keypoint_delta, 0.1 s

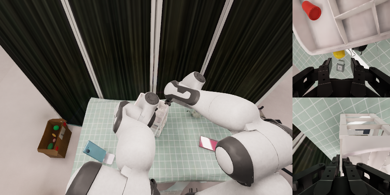R 135 825 610, -38 90 21, -46 1 -89, 5. L -55 858 500, -25 94 22, 66 33 -67, 40. Camera 1073, 0 79 62, 100 0 0

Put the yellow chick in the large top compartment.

R500503499500502494504502503 L497509497500501510492493511
